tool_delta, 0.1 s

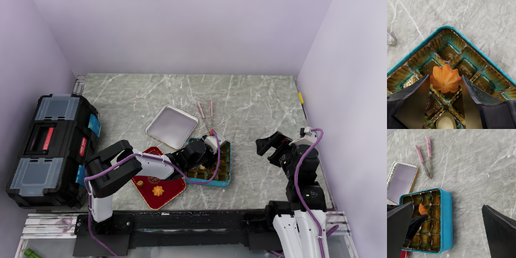R 288 763 398, -8 38 92, 86 49 -13, 89. L 111 903 436, 70 42 58, 64 0 -77, 43. Camera 979, 2 86 52, 100 -3 0

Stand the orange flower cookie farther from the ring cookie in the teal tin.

R500500500 L496500499500499500457
